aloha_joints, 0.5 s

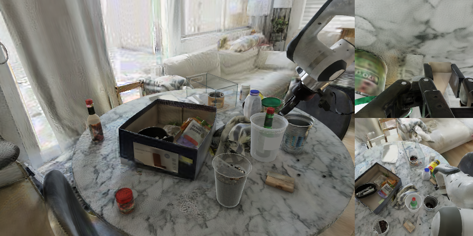R joints -43 29 8 -120 61 157 -108, 530 -339 50, 47 13 -87, -26 97 0, 25. Camera 120 519 491, 71 -53 -46, -62 -79 -3
[-0.744, 0.511, 0.137, -2.088, 1.068, 2.747, -1.882, 0.28]

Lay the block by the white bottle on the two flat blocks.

[-0.496, 0.233, 0.078, -2.388, 0.988, 3.003, -1.254, 0.00]
